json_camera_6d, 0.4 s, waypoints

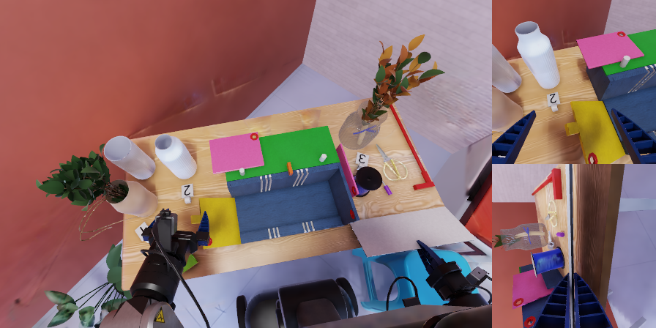R 556 261 753, -12 -64 76, 11 75 65, 5. L -167 142 651, 10 -55 83, 100 5 -8, 102. Camera 895, -5 -37 -93
{"right": {"position": [0.556, 0.261, 0.753], "rotation": [0.987, -0.161, 0.020, 0.110, 0.752, 0.650], "gripper": 0.005}, "left": {"position": [-0.167, 0.142, 0.651], "rotation": [-0.002, -0.835, -0.550, 0.995, 0.052, -0.083], "gripper": 0.102}}

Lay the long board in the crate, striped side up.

{"right": {"position": [0.556, 0.254, 0.739], "rotation": [0.987, -0.161, 0.020, 0.109, 0.747, 0.656], "gripper": 0.000}, "left": {"position": [-0.167, 0.142, 0.651], "rotation": [-0.002, -0.835, -0.550, 0.995, 0.052, -0.083], "gripper": 0.102}}
